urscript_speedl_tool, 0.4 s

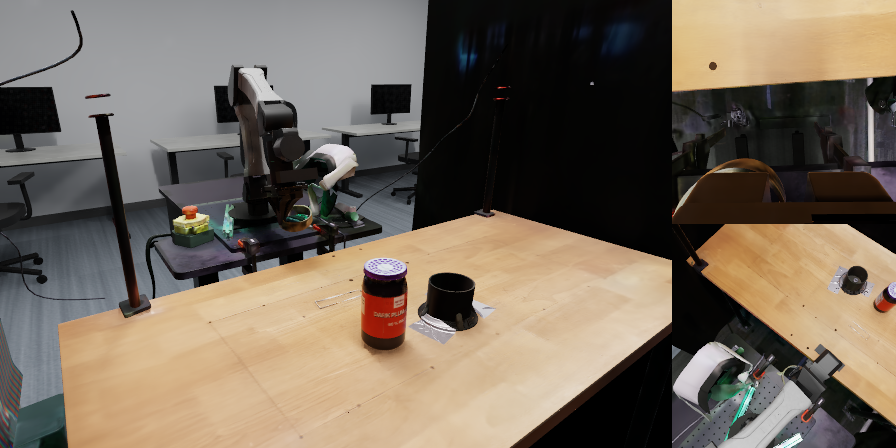R -138 333 991, 10 98 -19, -86 -1 -50, 2. Camera 400, 0 33 95, 100 0 0

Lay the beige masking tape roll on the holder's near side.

speedl(in_tool([0.224, -0.030, 0.041, 0.03, 0.15, -0.08]), a=5)
rq_move(255)
